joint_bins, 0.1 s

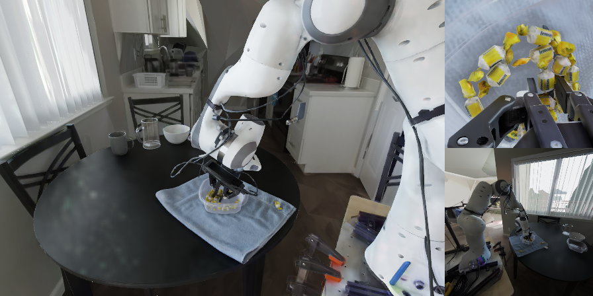R joints 20 34 -12 -127 98 176 2, 547 -20 29, 34 2 -94, 94 4 34, 24. Camera 139 569 548, 51 -76 -41, -83 -56 2

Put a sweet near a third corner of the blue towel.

128 128 128 128 128 128 128 0
